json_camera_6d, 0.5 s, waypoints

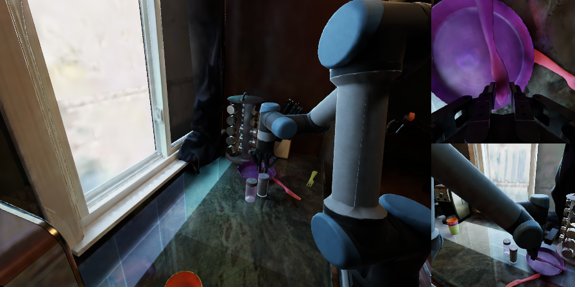R 214 119 956, -2 91 41, 80 26 -54, 19. Camera 551, 1 -92 -40
{"arm": {"position": [0.214, 0.119, 0.956], "rotation": [0.594, -0.320, 0.738, 0.804, 0.257, -0.535], "gripper": 0.019}}

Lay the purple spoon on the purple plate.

{"arm": {"position": [0.176, 0.127, 0.961], "rotation": [0.593, -0.318, 0.740, 0.805, 0.253, -0.536], "gripper": 0.000}}
